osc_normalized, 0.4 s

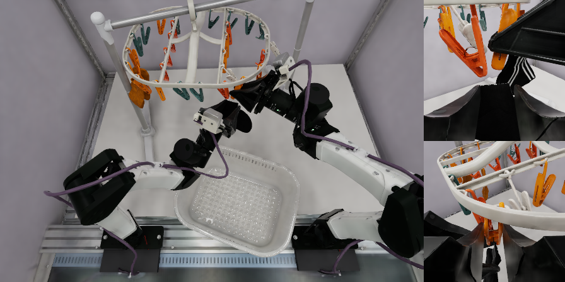R 337 -36 344, 52 84 18, 86 -49 -15, 18. L 326 -15 287, 79 -48 38, -52 -86 -1, 40. Camera -113 10 856, 49 4 -87, 0 -100 -4

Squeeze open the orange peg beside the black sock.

[0.000, 0.000, 0.000, 0.000, 0.000, 0.000, 1.00, 0.002, -0.001, 0.000, 0.000, 0.000, 0.000, 0.53]
